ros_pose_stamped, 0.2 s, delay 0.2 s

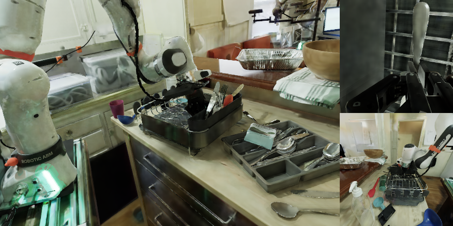R 569 10 64, 15 -31 -94, -41 84 -34, 9. Camera 182 -657 484, 31 85 -43, 92 -39 -10
pose: {position: {x: 0.5693, y: 0.0103, z: 0.0642}, orientation: {x: -0.222, y: 0.959, z: -0.169, w: 0.039}}
gripper: {position: 0.0086}

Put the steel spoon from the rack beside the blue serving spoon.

pose: {position: {x: 0.5595, y: 0.0302, z: 0.1286}, orientation: {x: -0.222, y: 0.960, z: -0.169, w: 0.038}}
gripper: {position: 0.0000}
